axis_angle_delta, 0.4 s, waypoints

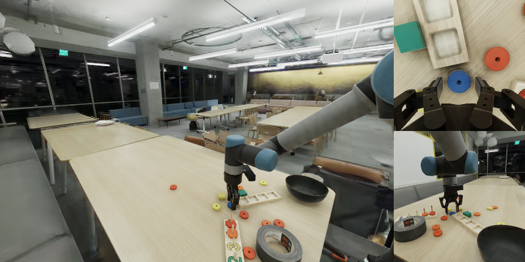R 527 -62 24, 0 0 -100, -46 89 0, 50. Camera 401 542 511, 42 -87 -26, -90 -43 -1

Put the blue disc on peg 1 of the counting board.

position: 0.0 0.0 -0.2; gripper: 4.6
